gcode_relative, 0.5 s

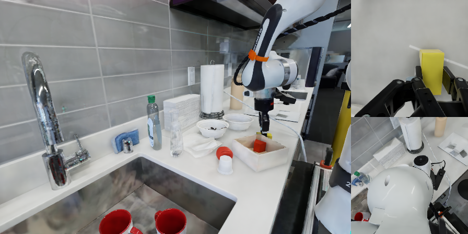R 278 -315 28, -11 -4 -99, -38 92 0, 29. Camera 97 456 353, 65 -70 -31, -74 -67 -4

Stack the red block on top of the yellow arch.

G91 G1 X-0.8 Y2.1 Z-0.4 A0.1 B0.4 C-0.4 S70.2
